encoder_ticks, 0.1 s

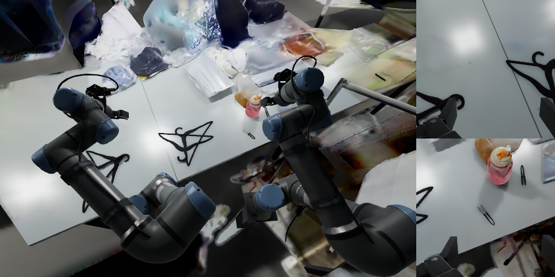R joints -72 -55 -111 -77 82 16, 378 -365 431, 46 0 -89, 0 -100 0, 88. L joints -45 -53 -111 -85 71 41, 370 372 425, 47 0 -88, -1 -100 0, 87. Camera -181 -19 1086, 52 -3 -85, -8 -100 -1
1232,1423,782,1170,2982,2225,88,1539,1441,780,1086,2856,2517,87

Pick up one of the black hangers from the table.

1232,1423,782,1170,2982,2225,88,1509,1416,776,1106,2866,2517,87
